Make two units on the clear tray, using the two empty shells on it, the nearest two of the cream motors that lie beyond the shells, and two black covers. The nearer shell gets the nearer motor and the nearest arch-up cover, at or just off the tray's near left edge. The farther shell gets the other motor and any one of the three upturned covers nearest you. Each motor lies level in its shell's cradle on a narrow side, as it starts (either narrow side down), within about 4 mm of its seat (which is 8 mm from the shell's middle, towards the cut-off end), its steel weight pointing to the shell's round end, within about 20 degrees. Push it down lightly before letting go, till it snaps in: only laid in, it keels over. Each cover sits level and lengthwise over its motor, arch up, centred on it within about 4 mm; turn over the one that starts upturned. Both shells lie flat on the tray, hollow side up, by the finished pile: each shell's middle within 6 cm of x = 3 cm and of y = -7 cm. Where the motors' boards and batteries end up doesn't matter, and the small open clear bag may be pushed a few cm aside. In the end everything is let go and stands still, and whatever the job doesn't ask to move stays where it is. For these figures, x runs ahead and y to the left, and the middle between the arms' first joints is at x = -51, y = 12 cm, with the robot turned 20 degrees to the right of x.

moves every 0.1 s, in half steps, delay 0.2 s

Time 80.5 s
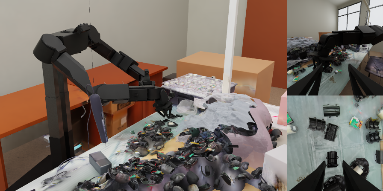C521 R534699687530594519572491431035e450645642 L507664718509482402400499491053e463639821

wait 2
R502508499
R502514499
R499518498
R498516504
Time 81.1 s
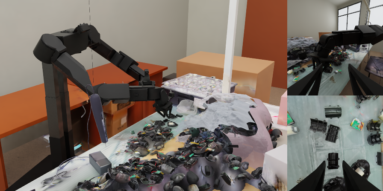C521 R534700686531593519571491430035e451644642 L507664718509482402400499491053e463639821

R497516507
R499512508
R499510508
R498508511
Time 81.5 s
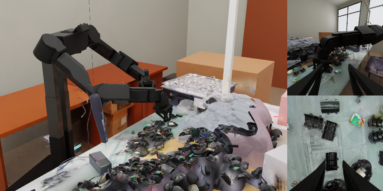C521 R534702685531593518570491430035e451644642 L507664718509482402400499491053e463639821

R498504514
R499502516
R499502516
R498500514
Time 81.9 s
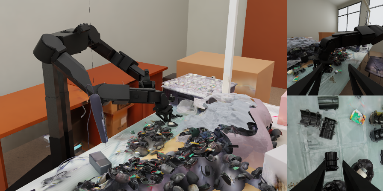C521 R534703684531593518570491429035e451644642 L507664718509482402400499491053e463639821

R499498516
R498498518
R499498516
R499498513
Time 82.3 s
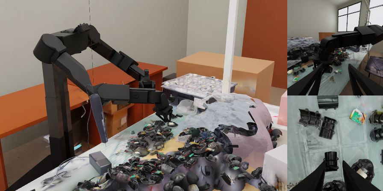C521 R534704684530594518570491430035e451644642 L507664718509482402400499491053e463639821

R498500504
hold
hold
R500502500500502500481
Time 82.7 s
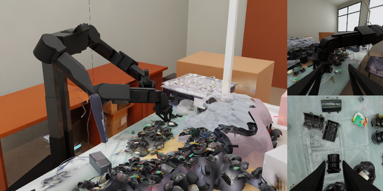C521 R534703686530593518571491430035e451644643 L507664718509482402400499491053e463639821

R500500500500502500481
R498500501500500500491
R501498502502500499494
R500498500502500499494
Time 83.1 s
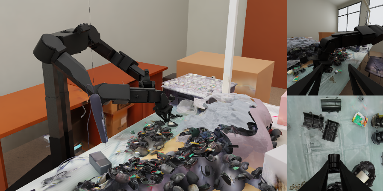C521 R534703686530594518571490430022e451644643 L507664718509482402400499491053e463639821

R500500500500500500494
R500500497500500500504
hold
hold
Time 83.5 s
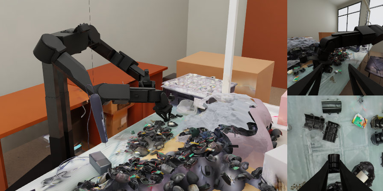C521 R534703686531593518571490430022e451644643 L507664718509482402400499491053e463639821

hold
R504484499 L500500497
R508466501 L502500496500502503500
R506444505508504501500 L501500494499502506500
R505422506515506504500 L504500492499502506500
R502434506524510505500 L500500490499502506500
R496458498529514509500 L502500489501502504500
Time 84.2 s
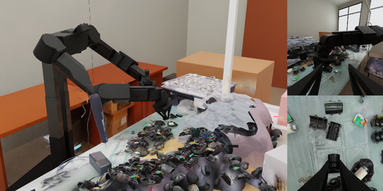C521 R533696688526594521570497429022e451644642 L507665718509482402400496491053e463639821

R487478492531516515500 L499496486498502504500
R484484494532516517500e488508479 L501494484498502504500
R480490500530516518500e485510479 L501496484498504504500
R479492491524514517500 L500494483498504504500
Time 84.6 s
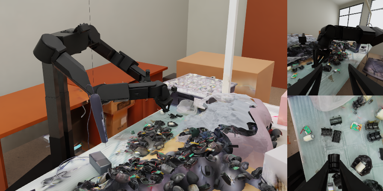C521 R532687690521589541561521424022e449645640 L508665718510483402401492491053e463639820

R478488501529514516500 L502494482498502504500
R480486502532516517500 L499496481496504505500
R480484502532516517500 L499496481496504505500
R480484500531516515500e481510474 L502496482498502504500
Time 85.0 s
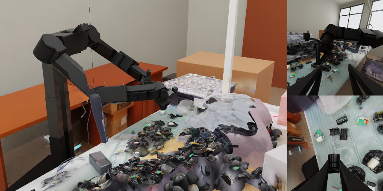C521 R528684690514582556550543425022e446648638 L508665718510483402401488492053e464639820

R480486500531514515500e482504468 L500494483498504504500
R478494486519512516500 L499496481498504504500
R481488501529514516500 L502496482498502504500
R478486511533514515500 L499496481496504505500
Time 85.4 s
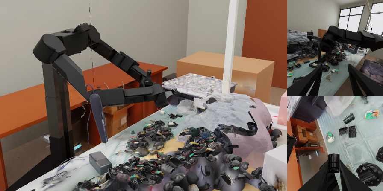C521 R525681690512570570534564431022e443651635 L509665717510483402401484493053e465639819

R479488505532514517500e476516483 L500496483496504505500
R480482507532514517500e478510476 L502496482498502504500
R478494494522512516500 L500496483498502504500
R478490501528514515500 L497494482498504504500
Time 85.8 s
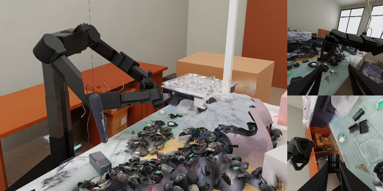C521 R521677693512553584518582446022e438656635 L509665716510483402402480493053e465640818

R477490506532514517500 L499494481498504504500
R479488505532514517500e469522491 L500494480496504505500
R481484504531514515500e471518487 L499496481496504505500
R476492498525512514500 L499496481498504504500
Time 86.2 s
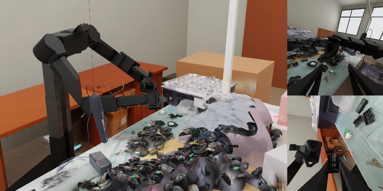C521 R518674694516533593502594466022e432660634 L509665715510483402403476494053e466640818

R476494500529514516500 L499498468
R478490504532514517500 L500500456
R488488504519508509500 L495498459
R489488505516508506500e482510496 L496500464
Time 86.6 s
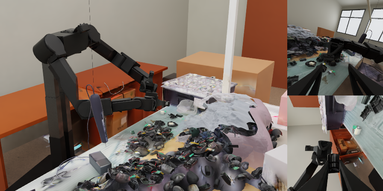C521 R514673693522518596487598485022e427665634 L509666712510483402404474495053e467641816

R490482507520510508500e482512498 L498500467
R481498504514506509500 L498498462
R486506498510504507500 L495496469
R492498496511504505500 L496498474
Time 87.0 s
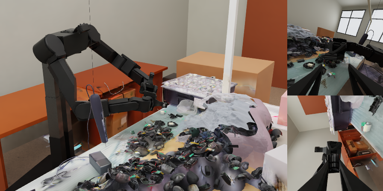C521 R512670695526508596481598497022e423667635 L509666708510482402404474495053e468643813

R493490497514506505500 L499498474
R490494500512506506500 L496500471
R488496504512506506500 L495498469
R491490504514506505500 L498498470
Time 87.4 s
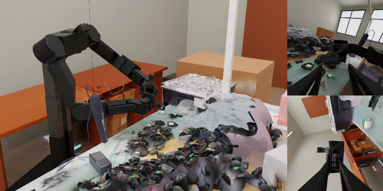C521 R511670694529503596476597504022e420670636 L509667706510482402404473495053e468645811

R494490505512504503500 L497496475
R496494508507500500500 L498496480
R497494507 L497496485
R499496506 L497496485
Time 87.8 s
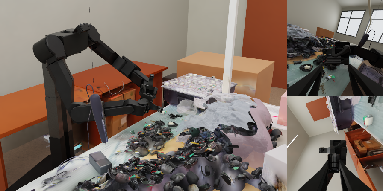C521 R510670694532499595474596510022e417672637 L509667703510482402404473495053e469646810

R499496506 L497496485
R499496506 L497496485
R500496503 L496496488
L498498494
hold
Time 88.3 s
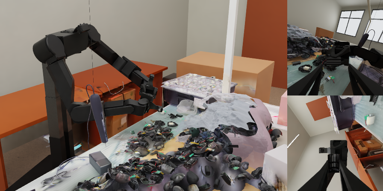C521 R510669695532498595474596511022e417672637 L509667702509482402403474496053e469646809

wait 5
L503500490
L507502483503500500500
L507502483
L505502489
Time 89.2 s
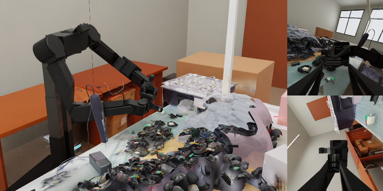C521 R510669695532498595474596511022e417672637 L509667700508483402403475497053e470646808

L504506492
L503506488
L503504490
L504504492
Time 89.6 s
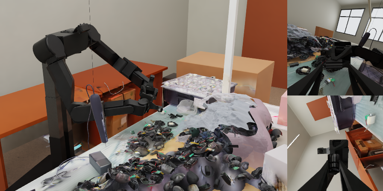C521 R510669695532498595474596511022e417672637 L509667697508483402403474496053e471647805

L504506492
L504504495
hold
L502502503
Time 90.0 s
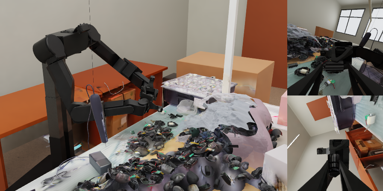C521 R510669695532498595474596511022e417672637 L509668695508483402403474497053e471648804

L502502503
L502502503
L502502503
L502502503
L502502503
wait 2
L501502502500498500476
L501500502500498500476
L497500500500500500488
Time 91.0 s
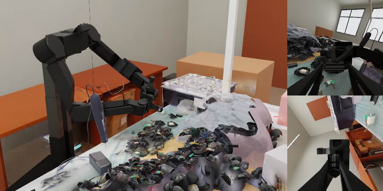C521 R510669695532498595474596511022e417672637 L510668695509483402403474496042e471648804

L497500500500500500494
L498500501500500500494
L498500501500500500494
L500500500500500500505
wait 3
R500500500500500500520
R500500500500500500520
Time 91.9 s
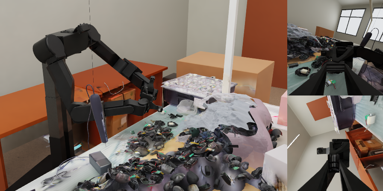C521 R510669695532498595474596511022e417672637 L510668695509483402403474495036e471648804

R500500500500500500513
hold
hold
hold
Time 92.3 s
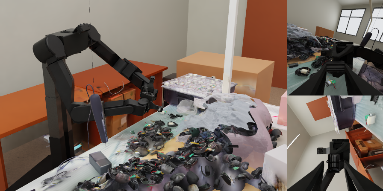C521 R510669695532498595474596511041e417672637 L510668695509483402403474495036e471648804

R495504472
R490508441
R496512446
R491520433492508503500 L508500494510502497500
R483516431492506499500 L517502486524504495500
R481514432492504499500 L521490485521504495500
